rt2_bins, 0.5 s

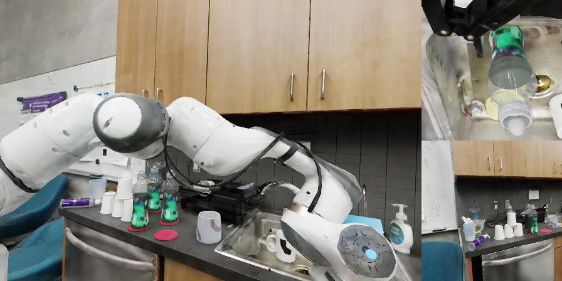R 492 -675 170, 85 -7 -52, 8 100 -1, 88. Camera -163 -563 499, 91 41 0, 41 -91 4

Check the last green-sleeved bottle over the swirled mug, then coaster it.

0 128 128 128 128 128 128 1
